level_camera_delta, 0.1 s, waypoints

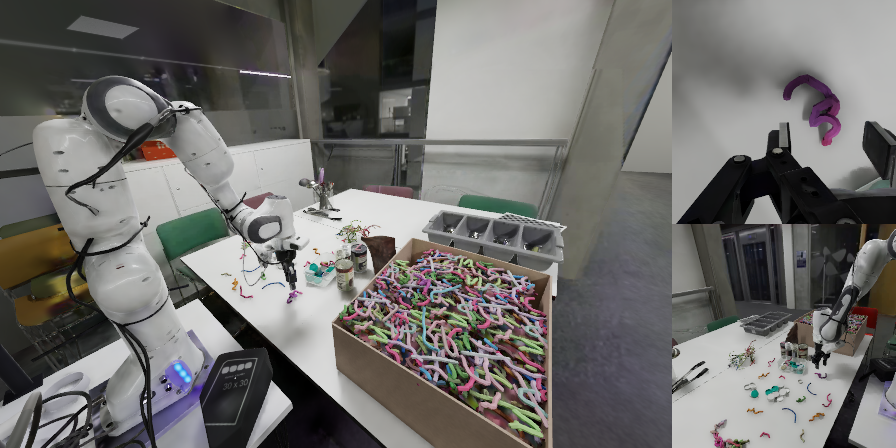R -211 564 721, -1 100 -3, -44 2 90, 54. Camera 641, -3 41 91, 100 7 0

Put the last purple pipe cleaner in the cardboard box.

R502501508502501499499
